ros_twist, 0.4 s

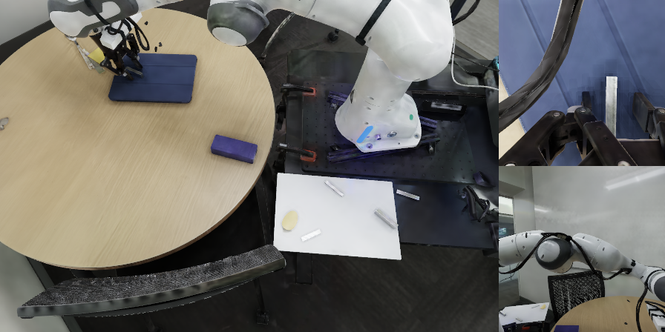R 675 -184 29, -32 8 -94, 40 92 -6, 46. Camera 268 542 848, 3 -45 -89, -100 -7 0

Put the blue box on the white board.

twist: {linear: {x: -0.070, y: 0.056, z: 0.089}, angular: {x: 0.00, y: -0.01, z: 0.04}}
gripper: {position: 0.058}
